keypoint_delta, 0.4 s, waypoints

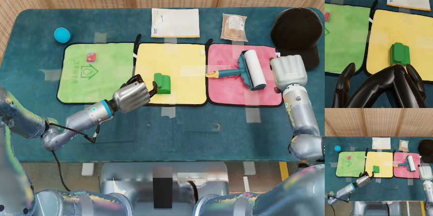R 355 686 425, -4 96 27, -11 -27 95, 56, tips -15 91 122, -26 138 138, -35 86 99, -47 84 79, -64 80 73. L -82 722 425, 4 79 62, 99 -10 6, 88, tips 35 79 127, 49 153 130, 46 83 83, 57 81 65, 70 83 52. Camera 853, 0 91 42, 100 0 0

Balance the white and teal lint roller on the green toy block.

R409562619563488465560518461t500500500i500500500 L382478485527486496529538456t500501500
